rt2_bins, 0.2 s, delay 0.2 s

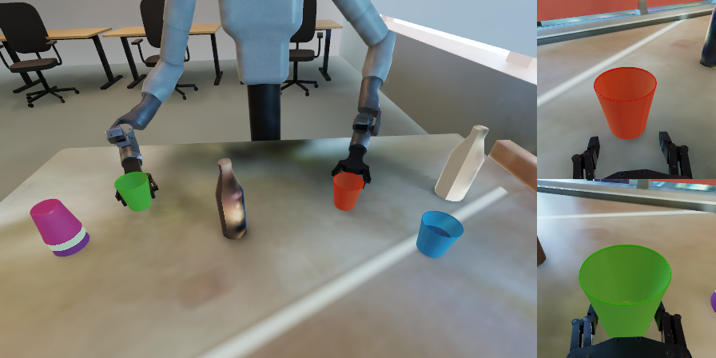R 462 -355 56, 89 38 -24, 40 -92 1, 64. L 414 233 39, 88 -41 -23, -42 -91 0, 71. Camera 1013 -12 514, -80 1 -60, 4 100 -3

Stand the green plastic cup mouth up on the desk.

0 128 128 123 128 128 128 173 128 128 128 128 128 128 0
